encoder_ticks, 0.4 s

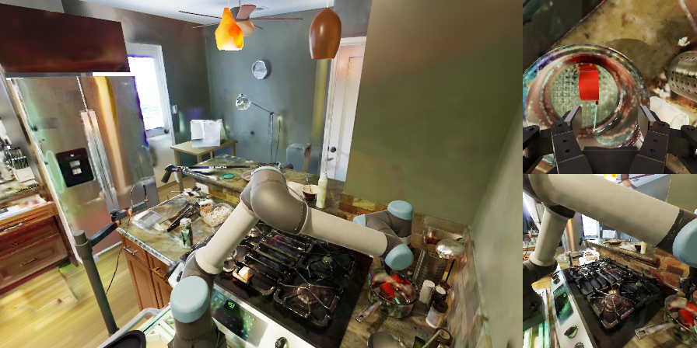R joints -232 -54 76 -124 -88 -101, 584 -505 355, 15 -13 -98, 75 -63 20, 58. Camera -321 -493 1070, 75 53 -39, 57 -82 0
-587,1436,2916,640,1049,895,58

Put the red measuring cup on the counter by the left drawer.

-587,1508,2864,742,1025,887,52
